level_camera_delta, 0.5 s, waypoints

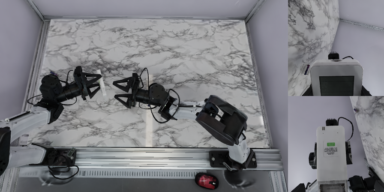R -115 725 253, -97 2 23, -6 95 -30, 92. L -191 721 293, 87 20 45, 8 -96 29, 55. Camera 863, 0 95 30, 100 0 0

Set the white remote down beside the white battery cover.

R453489512500500502501 L500501500500500500489
